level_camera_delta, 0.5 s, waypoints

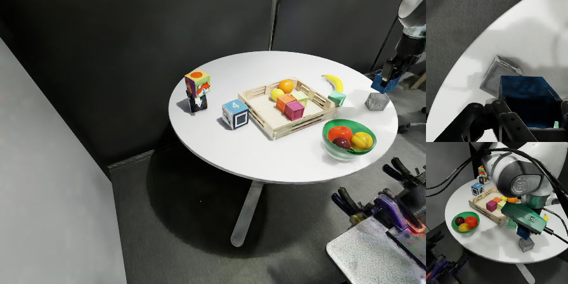R 625 438 693, 0 100 0, -93 0 -38, 49. Camera 568, -5 71 70, 100 7 0

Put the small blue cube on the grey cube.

R518527509500500500460
